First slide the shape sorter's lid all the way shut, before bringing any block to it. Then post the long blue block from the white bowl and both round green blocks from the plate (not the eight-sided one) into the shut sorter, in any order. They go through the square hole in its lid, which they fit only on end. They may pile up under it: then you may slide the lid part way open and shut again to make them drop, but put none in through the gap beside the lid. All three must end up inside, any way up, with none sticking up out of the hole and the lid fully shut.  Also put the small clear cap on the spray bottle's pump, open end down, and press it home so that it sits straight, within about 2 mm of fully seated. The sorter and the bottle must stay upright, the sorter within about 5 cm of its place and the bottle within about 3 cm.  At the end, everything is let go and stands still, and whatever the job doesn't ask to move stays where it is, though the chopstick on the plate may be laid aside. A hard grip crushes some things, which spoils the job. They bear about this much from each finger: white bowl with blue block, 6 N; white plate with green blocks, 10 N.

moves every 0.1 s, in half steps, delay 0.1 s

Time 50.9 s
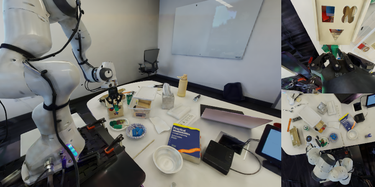C526 R447625444508598483592499539029e408468394

R489506524499508502490
R492504514499508502490
R492502510499508502490
R492502510498508503490
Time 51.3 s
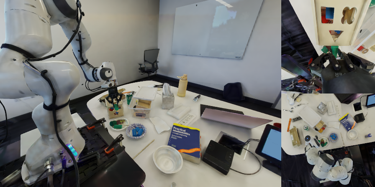C526 R447626447508598483592499539029e407470395

R491500509498508503490
R493500508499506502490
R497500505
R498500503
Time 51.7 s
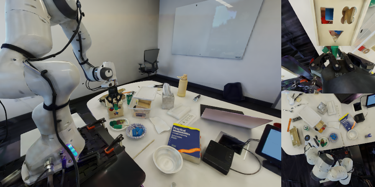C526 R446626448506598482593501536029e407470395

hold
hold
hold
hold
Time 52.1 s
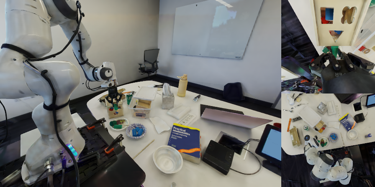C526 R445626448506598482593501536029e407470396

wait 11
R500474500
R497446501500498500490
R490406510500488500490
R480372519499480502490
